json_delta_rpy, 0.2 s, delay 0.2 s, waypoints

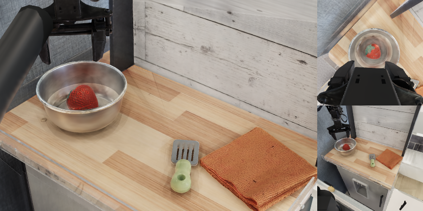R 285 152 108, 7 10 -99, 73 -68 -1, 56. Camera -95 -281 439, 64 50 -59, 61 -79 0

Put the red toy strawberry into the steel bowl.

{"arm": {"position": {"x": 0.3, "y": -0.9, "z": 2.8}, "rotation": {"roll": -0.1, "pitch": -0.7, "yaw": 0.4}, "grip": 1.00}}
